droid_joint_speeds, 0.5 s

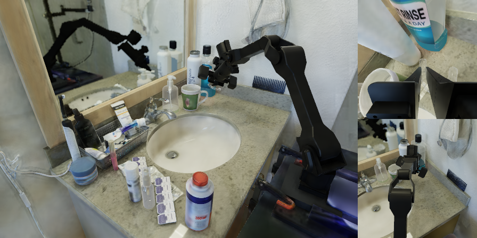R joints -36 134 106 -18 -5 24, 505 -351 111, 62 -34 -71, -73 -59 -35, 6. Camera 63 551 496, 50 -71 -51, -82 -57 0

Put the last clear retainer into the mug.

[0.26, 0.10, 0.62, -0.53, -0.04, 0.88, 1.00]
